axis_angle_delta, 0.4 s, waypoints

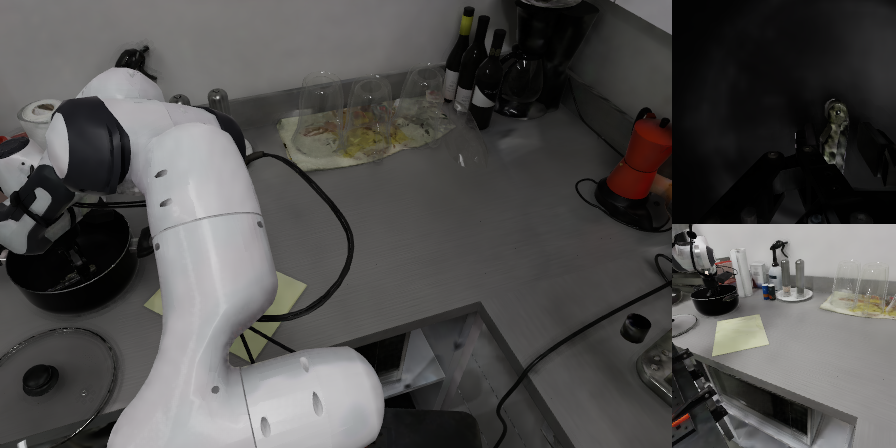R 468 495 20, 0 0 -100, -73 -69 0, 35. Camera -176 -84 874, 69 2 -73, 3 -100 0

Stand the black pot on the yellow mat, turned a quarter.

position: -0.9 -0.9 11.0; rotation: 0.75 -0.47 -0.47 0.4; gripper: 3.6
